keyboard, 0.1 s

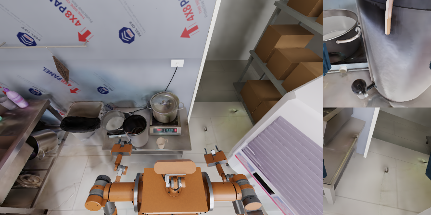R 425 1199 481, -1 39 92, 95 -28 13, 88. L -348 1186 557, 1 38 93, 100 2 -1, 88. Camera 1488, -1 78 62, 100 1 0

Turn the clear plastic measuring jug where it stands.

L> d11 f6 s6 k1 j1
